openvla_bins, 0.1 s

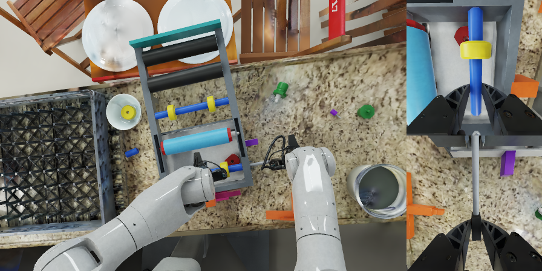R 286 69 982, 11 -1 99, -20 -98 2, 16. L 5 125 1010, 12 0 99, 20 98 -2, 29. Camera 1101, -12 0 -99

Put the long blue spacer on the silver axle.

128 128 128 128 128 128 0 127 128 122 128 128 128 170
